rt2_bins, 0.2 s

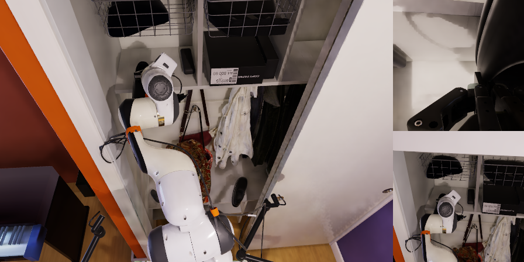R 613 164 1067, 85 22 -48, -23 97 4, 6. Camera -241 8 1720, 64 -2 -77, -3 -100 0

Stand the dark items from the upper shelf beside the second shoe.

0 123 126 129 128 128 127 255
